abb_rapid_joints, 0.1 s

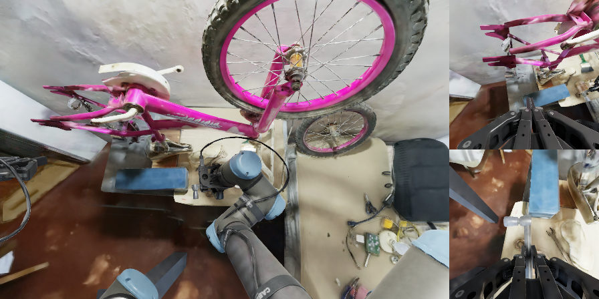R joints -47 -122 -120 -16 109 -55, 439 46 119, -7 40 -91, 99 17 0, 13. L joints -38 -75 -122 -63 63 61, 450 472 406, 47 -17 -87, -21 -97 8, 0. Camera 348 -30 923, 28 3 -96, 4 -100 -2
T_ROB_R: MoveAbsJ [-46.8,-122.2,-120.1,-15.6,109.2,-54.9], vmax, fine, tool0;
T_ROB_R: g_MoveTo 12.9;
T_ROB_L: MoveAbsJ [-37.6,-75.2,-122.1,-62.8,63.3,60.7], vmax, fine, tool0;
T_ROB_L: g_MoveTo 0.0;

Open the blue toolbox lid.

T_ROB_R: g_MoveTo 0.0;
T_ROB_L: MoveAbsJ [-31.4,-89.8,-130.5,-47.9,56.8,75.8], vmax, fine, tool0;
T_ROB_L: g_MoveTo 0.4;
